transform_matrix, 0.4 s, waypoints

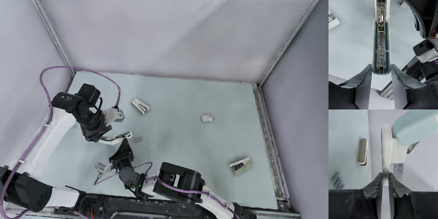R 267 159 104, 86 50 0, 1 -1 100, 9. L 239 252 205, 11 -19 -97, -86 -50 0, 28. Camera -84 -28 938, 54 2 -84, 7 -100 2
right matrix: -0.503 0.010 0.864 0.267 0.864 -0.009 0.503 0.159 0.013 1.000 -0.005 0.104; gripper: 0.009
left matrix: 0.492 -0.863 0.114 0.239 -0.841 -0.505 -0.195 0.252 0.226 0.000 -0.974 0.205; gripper: 0.028

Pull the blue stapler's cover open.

right matrix: -0.513 0.012 0.859 0.268 0.859 -0.006 0.513 0.160 0.012 1.000 -0.007 0.105; gripper: 0.000
left matrix: 0.492 -0.862 0.122 0.242 -0.832 -0.507 -0.224 0.248 0.255 0.009 -0.967 0.205; gripper: 0.024
